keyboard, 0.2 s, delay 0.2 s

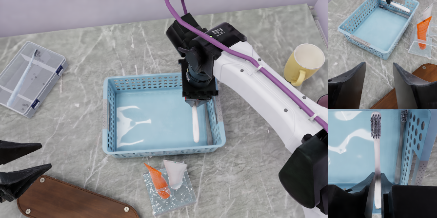R 78 650 295, -1 98 20, 100 1 4, 9. L -232 520 121, 81 21 55, 56 0 -83, 44. Camera 743, 0 92 39, 100 0 0

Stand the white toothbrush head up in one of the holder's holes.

R> f1 s1 x9
